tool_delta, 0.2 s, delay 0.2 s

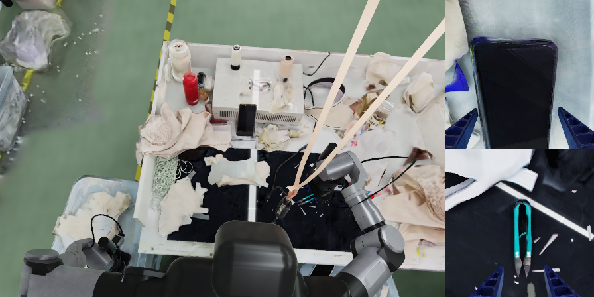R 364 1242 392, 0 100 0, 45 0 -89, 41. L -412 1410 135, 1 100 0, 95 -1 -30, 84. Camera 1307, 1 90 43, 100 -1 0

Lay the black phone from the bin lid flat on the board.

R500500500500500500501 L500499504500500501501
